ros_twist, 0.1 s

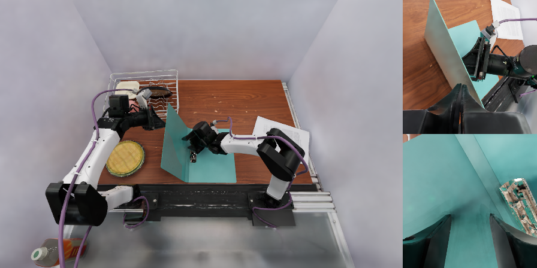R 275 78 68, 50 49 -72, -50 -51 -70, 51. L 287 168 222, 48 -73 -49, -40 -67 62, 0. Camera -110 11 854, 48 0 -88, 0 -100 0

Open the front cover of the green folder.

right_twist: {linear: {x: 0.008, y: 0.000, z: 0.000}, angular: {x: 0.00, y: 0.00, z: 0.00}}
right_gripper: {position: 0.050}
left_twist: {linear: {x: 0.006, y: 0.017, z: 0.000}, angular: {x: 0.04, y: -0.06, z: 0.06}}
left_gripper: {position: 0.000}
